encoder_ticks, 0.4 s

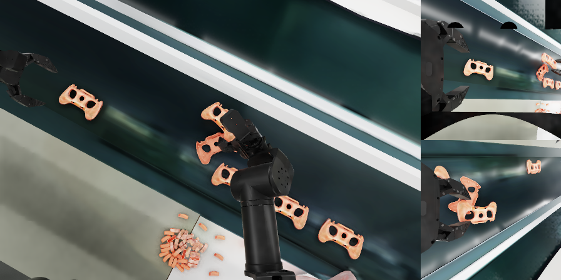R joints -80 -21 87 -57 -38 37 52, 620 -43 67, 11 43 -90, 97 -23 1, 69. L joints -25 87 -35 -79 26 2 -73, 397 507 99, 14 -38 -91, -95 -32 -1, 102. Camera 445 -85 1050, 12 8 -99, 58 -81 0
1141,1807,3041,1397,1621,2474,2635,69,1763,3043,1649,1150,2347,2072,1222,102

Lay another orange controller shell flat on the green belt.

1145,1800,3038,1352,1611,2485,2617,36,1763,3043,1649,1150,2347,2072,1222,101
